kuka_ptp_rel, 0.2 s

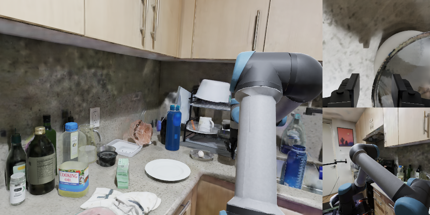R joints -249 -58 85 -119 -95 -24, 346 -598 71, -7 -6 -100, -70 -70 9, 30. Camera 83 460 475, 58 -80 -17, -80 -60 6

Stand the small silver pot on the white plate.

PTP_REL {A1 -0.01, A2 0.08, A3 0.05, A4 -0.04, A5 0.00, A6 -0.01}
GRIP(0.0)
